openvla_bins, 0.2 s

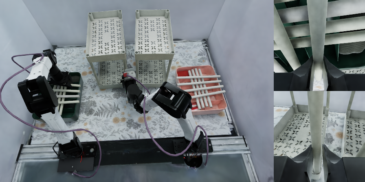R -61 -100 979, -23 -87 43, 97 -21 10, 15. L -394 -32 997, 3 48 88, 10 -87 48, 13. Camera 929, -2 -49 -87

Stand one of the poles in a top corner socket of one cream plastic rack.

128 133 127 127 126 127 0 128 127 124 128 128 128 0
